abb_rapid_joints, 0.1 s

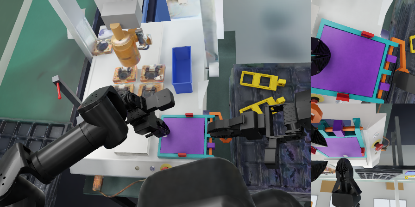R joints -67 -79 100 -116 36 -21 -12, 361 -125 80, 34 87 -35, 14 32 94, 25. L joints -76 35 -82 -110 26 61 -54, 420 17 51, -6 -37 -93, -99 12 2, 0. Camera -1 -9 967, 50 3 -86, -25 -95 -18
T_ROB_R: MoveAbsJ [-66.9,-78.8,100.1,-115.7,36.2,-20.6,-11.9], vmax, fine, tool0;
T_ROB_R: g_MoveTo 25.2;
T_ROB_L: MoveAbsJ [-75.7,35.4,-81.7,-110.2,25.7,60.7,-54.4], vmax, fine, tool0;
T_ROB_L: g_MoveTo 0.0;

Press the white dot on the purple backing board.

T_ROB_R: MoveAbsJ [-66.9,-78.8,100.1,-115.7,36.2,-20.6,-12.0], vmax, fine, tool0;
T_ROB_R: g_MoveTo 26.0;
T_ROB_L: MoveAbsJ [-75.1,35.6,-81.5,-110.8,25.8,61.1,-53.3], vmax, fine, tool0;
